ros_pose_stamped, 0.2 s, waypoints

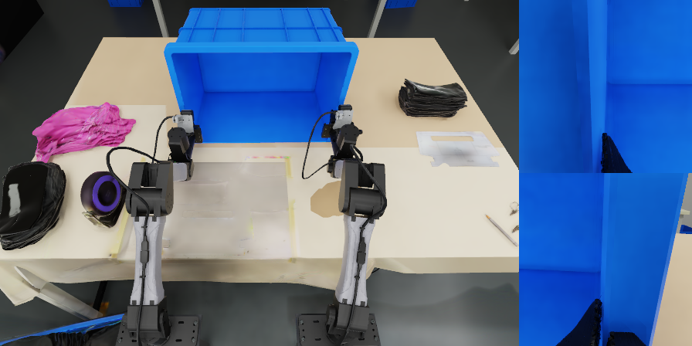R 680 -299 126, 100 3 3, 3 -100 0, 5. L 687 222 89, 100 -2 -4, -2 -100 -1, 6. Camera -81 -23 849, 57 -1 -82, -1 -100 1
right_pose: {position: {x: 0.6799, y: -0.2986, z: 0.1265}, orientation: {x: -0.696, y: -0.011, z: -0.718, w: 0.013}}
right_gripper: {position: 0.0051}
left_pose: {position: {x: 0.6869, y: 0.2224, z: 0.0892}, orientation: {x: 0.722, y: -0.011, z: 0.692, w: 0.000}}
left_gripper: {position: 0.0055}

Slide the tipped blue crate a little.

right_pose: {position: {x: 0.6917, y: -0.3011, z: 0.1276}, orientation: {x: -0.701, y: 0.000, z: -0.713, w: 0.005}}
right_gripper: {position: 0.0000}
left_pose: {position: {x: 0.6997, y: 0.2245, z: 0.0914}, orientation: {x: 0.720, y: 0.003, z: 0.694, w: 0.003}}
left_gripper: {position: 0.0000}
